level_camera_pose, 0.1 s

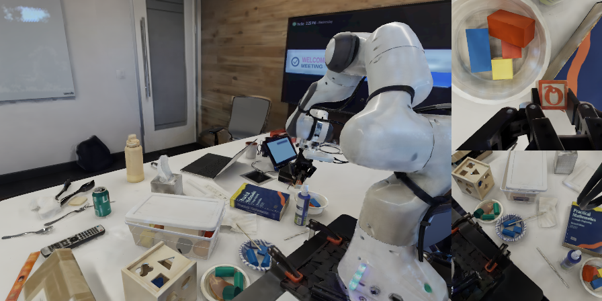R 360 540 1064, -16 98 -8, -97 -17 -16, 30. Camera 667, 1 35 94, 100 -4 0
R590635516484598492403483484030

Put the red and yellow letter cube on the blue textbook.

R575638518499598481400497492000
